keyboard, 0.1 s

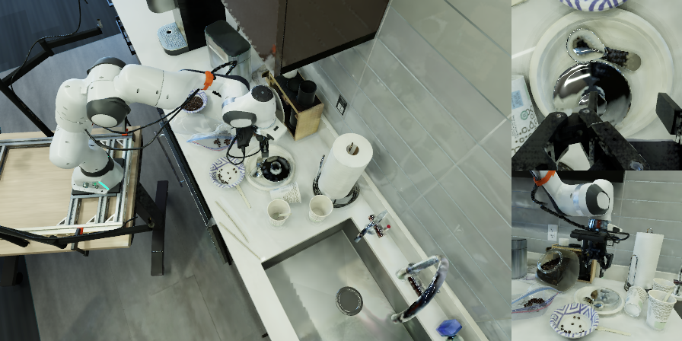R 29 1174 698, 3 100 0, -9 1 100, 61. Camera 1307, 0 89 46, 100 0 0

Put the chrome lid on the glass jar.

> d6 f4 s4 j1 x1
